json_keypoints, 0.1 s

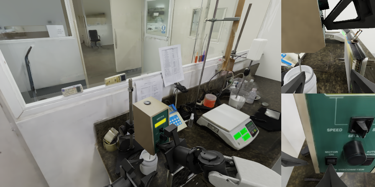R 524 -17 243, 68 56 -46, 64 -77 0, 0. L 488 36 177, 63 -77 0, -77 -63 0, 67. Base. Camera 150 59 690, 88 0 -48, 0 -100 0
{"right": {"points": [441.9, -84.5, 298.5, 517.6, -9.1, 243.0, 530.3, -24.5, 242.9]}, "left": {"points": [412.5, 129.1, 176.9, 454.6, 8.6, 177.2, 522.1, 63.7, 176.8]}, "base": [0.0, 0.0, 0.000]}

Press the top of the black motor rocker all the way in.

{"right": {"points": [440.1, -86.5, 299.4, 516.0, -11.3, 243.9, 528.7, -26.7, 243.9]}, "left": {"points": [412.5, 129.0, 176.9, 454.2, 8.2, 177.2, 522.4, 63.8, 176.8]}}
